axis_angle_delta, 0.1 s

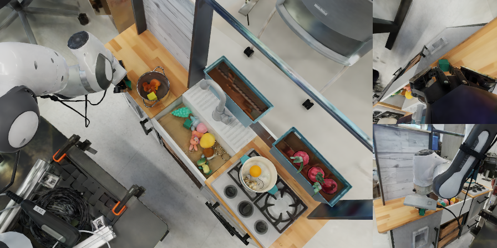R 627 221 23, 15 -16 -98, 74 68 1, 29. Camera 422 -280 1064, 22 19 -96, 66 -75 0

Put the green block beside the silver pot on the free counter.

position: -0.6 0.8 3.5; rotation: 0.01 0.11 0.99 6.6; gripper: 0.0
